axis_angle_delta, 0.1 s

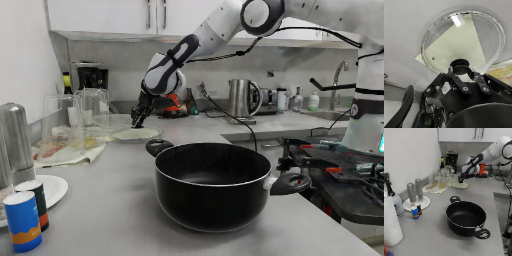R 810 -294 58, 44 -15 -88, 33 94 1, 46. Camera 427 687 282, 13 -96 -23, -99 -13 0

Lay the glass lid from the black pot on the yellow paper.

position: 0.1 -0.1 -0.7; rotation: -0.59 -0.74 0.33 0.2; gripper: 1.2
